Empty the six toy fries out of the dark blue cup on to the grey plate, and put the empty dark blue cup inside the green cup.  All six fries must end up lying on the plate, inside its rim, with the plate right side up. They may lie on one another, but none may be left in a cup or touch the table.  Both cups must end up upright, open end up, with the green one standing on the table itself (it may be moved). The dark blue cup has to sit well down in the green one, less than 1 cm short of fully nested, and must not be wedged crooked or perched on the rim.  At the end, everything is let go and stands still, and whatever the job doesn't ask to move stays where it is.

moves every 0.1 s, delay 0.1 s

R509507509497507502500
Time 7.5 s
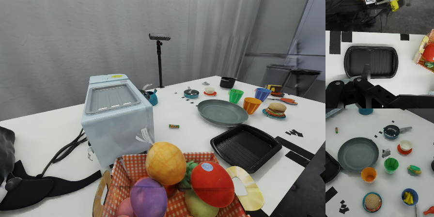C530 R583482318498593464415480452086e663407254

R518515518495513503500
R518516520494514504500
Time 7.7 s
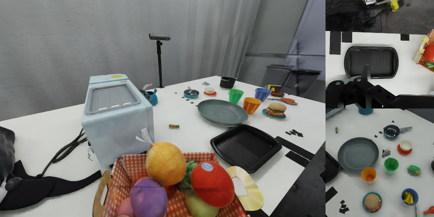C530 R584483319497593464414479453086e663407254

R522519525493518505500
R522520526493520506500
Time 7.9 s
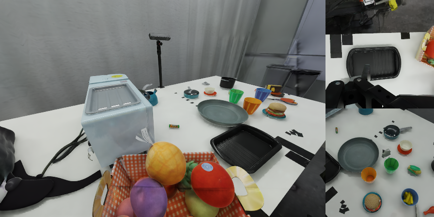C530 R587485322493592461411477460086e663407254

R517517522494516505500
R519519523494518505500
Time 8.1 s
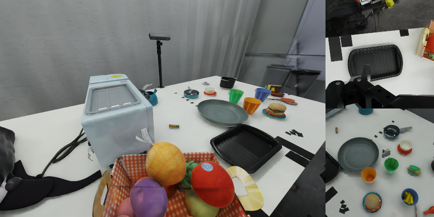C530 R591488326488590459409473469086e664407255

R520520525493519505500
R516517522494517505500
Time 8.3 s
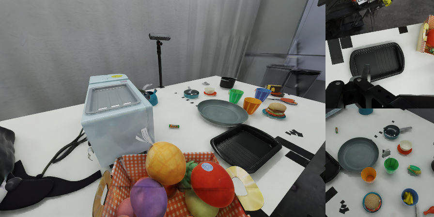C530 R594491329483589457407471477086e664407256

R519518525493518505500
R521520527493520505500
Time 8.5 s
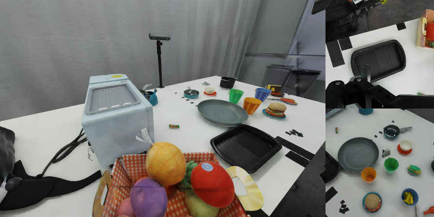C530 R597493331478587456406469484086e664407257

R517517523494517505500
R519519525493519505500
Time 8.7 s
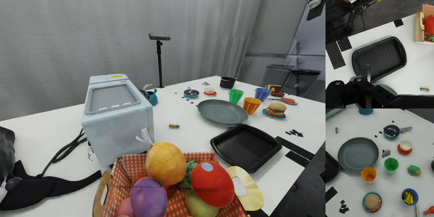C530 R601496335471585455406466495086e664408259

R520520527493520505500
R517517524494517504500
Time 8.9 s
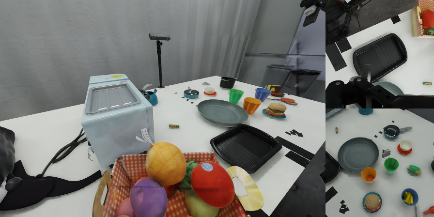C530 R604499339465582455407463504086e664408261

R520518526493518504500
R521520528493520505500
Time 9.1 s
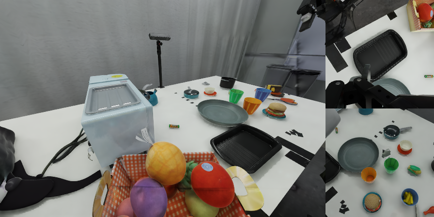C530 R607502342460580455409462514086e664408263

R517517525494517504500
R520519527493518505500
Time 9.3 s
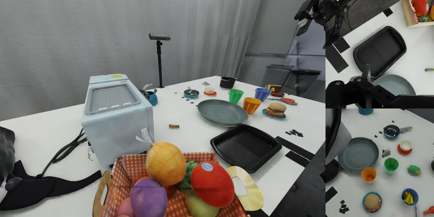C530 R610504345455578456411461523086e663408265

R522520529493519505500
R518517525494517504500
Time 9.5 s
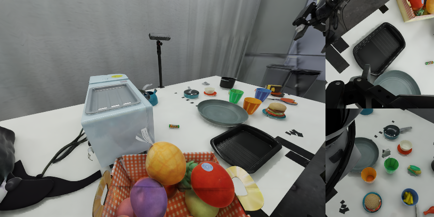C530 R613507348449575458414460531086e663409268

R521519528493518504500
R523520530493519505500
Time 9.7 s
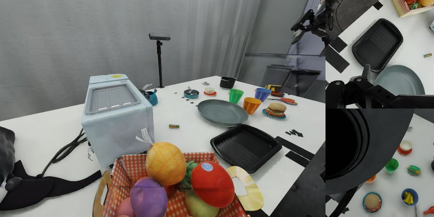C530 R617510352444573460418459540086e663409271

R519517527494516504500
R522519530493518504500
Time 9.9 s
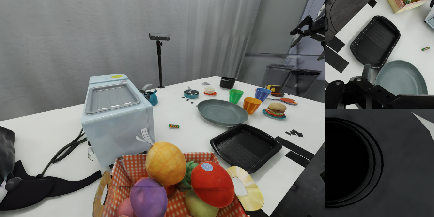C530 R620513355439570462423459548086e663410274

R523520533493519504500
R519516530494516504500
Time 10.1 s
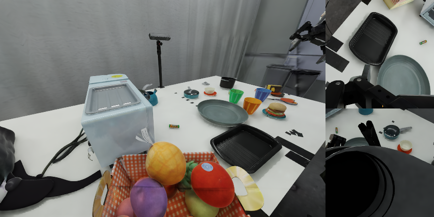C530 R623515358435567465428459556086e662411277

R523518532493518504500
R524520535493519504500
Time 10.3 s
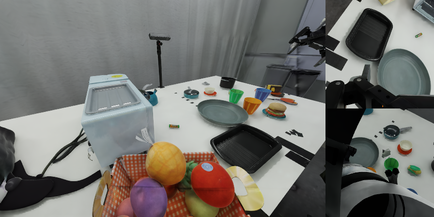C530 R626518361430565469434459563086e662412280

R521516530494516503500
R524519532493517504500
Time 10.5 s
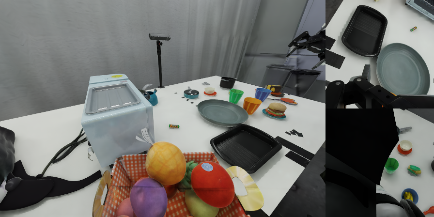C530 R629521365426562473441460570086e662413284

R525520534491519504500
R521516530492516504500
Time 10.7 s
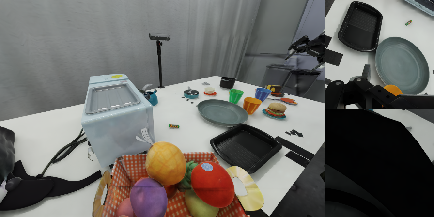C530 R632524368423560478447461575086e662415287

R524519531492517504500
R525520533491519505500
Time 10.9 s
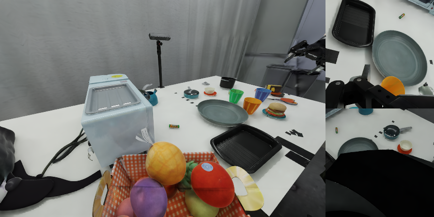C530 R636527372421558483455462581086e663417291

R520515529492516505500
R523518530491517505500
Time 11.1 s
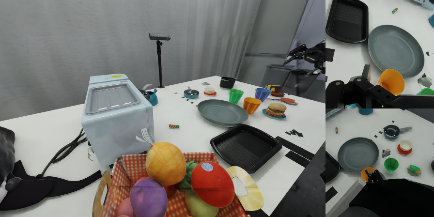C530 R639530375418556488463464586086e663419294

R525519532491518506500
R521515528492515505500
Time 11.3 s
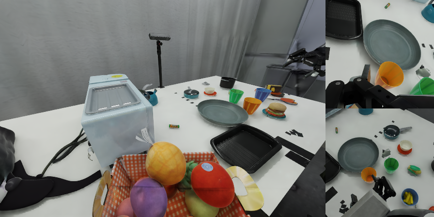C530 R642533379416554493471466589086e663421297

R524518529491517506500
R526520531491518506500
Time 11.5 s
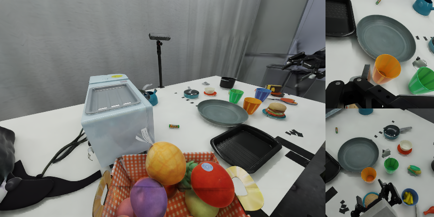C530 R645536382415552498479469593086e664423301

R522516527492515505500
R524519529492516506500
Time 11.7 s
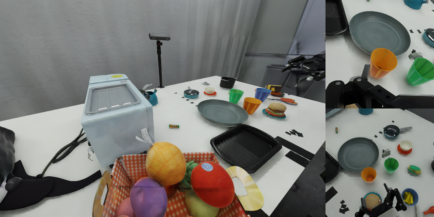C530 R648540386414551504488472595086e665425304

R526520531491518506500
R521516528492516506500
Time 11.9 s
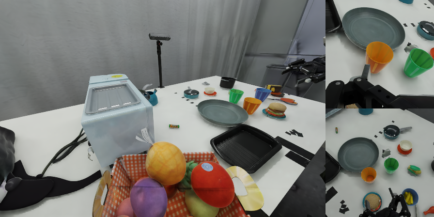C530 R651543389413549509496475597086e666428306

R524519529492517506500
R526522531491518506500
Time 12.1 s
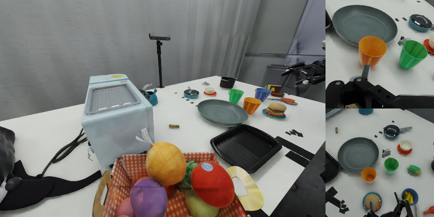C530 R655546392413548515505478597086e667430309

R522518528492515506500
R524522530492517506500
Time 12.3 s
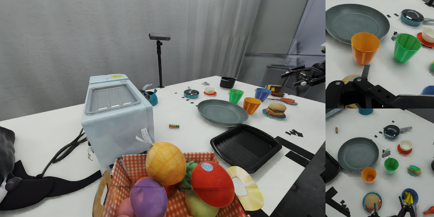C530 R658549395414546521514482597086e668433311

R524523531492518506500
R521520529493516505500
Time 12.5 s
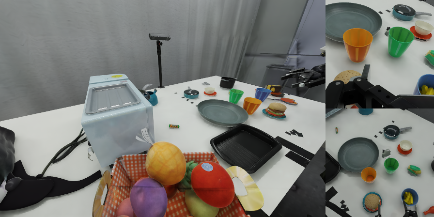C530 R661552398414545526522486597086e669435314

R520520527493515504500
R519518525494514504500
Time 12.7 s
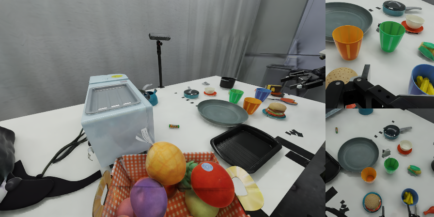C530 R664555401416544531530489595086e670438316

R517516524494513504500
R516514522495511504500
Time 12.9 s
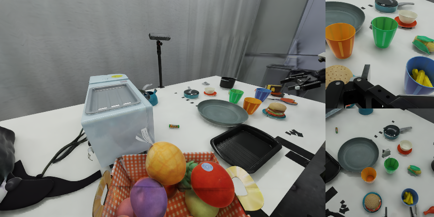C530 R666557403417543535536492593086e671440317

R513511519496509503500
R512509517497508503500
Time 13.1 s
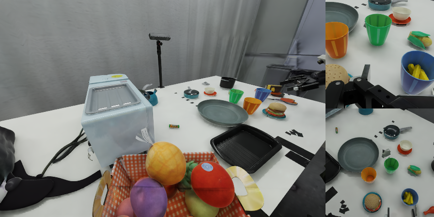C530 R668560405418543538540495591086e671441318

R510507516497507502500
R510507515497507502500
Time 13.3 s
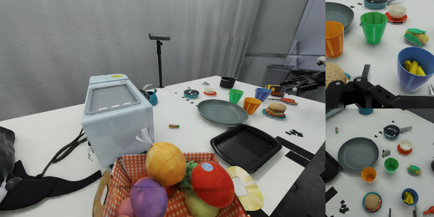C530 R669561406419543540543496590086e672443319

R510506515497507502500
R510506515497507502500
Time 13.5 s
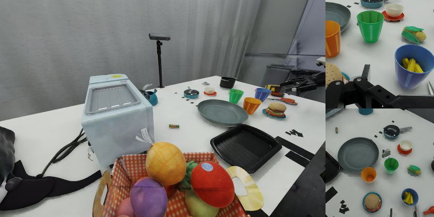C530 R670562407420543542545497589086e672443320

R509506514498506502500
R508504512498504502500
